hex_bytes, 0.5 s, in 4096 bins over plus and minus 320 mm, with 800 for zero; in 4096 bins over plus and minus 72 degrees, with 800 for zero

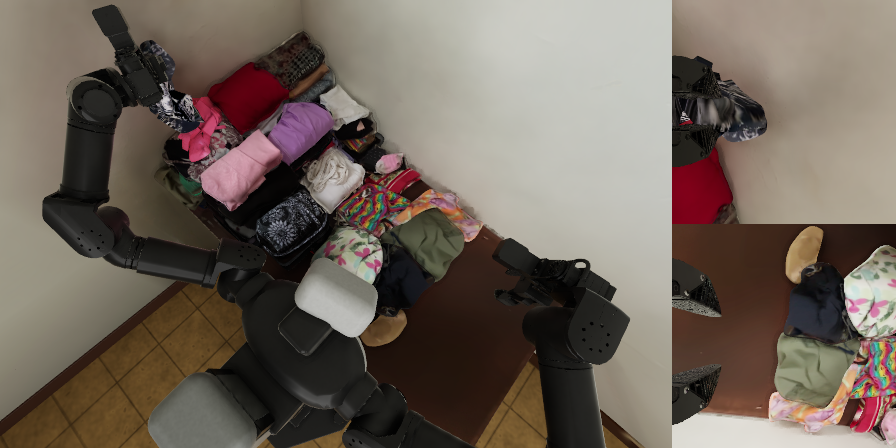R 417 801 201, -2 96 27, 56 -21 80, 49. L -483 601 729, -36 48 80, 91 -1 41, 18. Camera 1250, 0 91 41, 100 0 0

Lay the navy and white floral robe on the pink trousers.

8027FF7FF8008057FF76B6ED5EB9A09A57EC854FFF
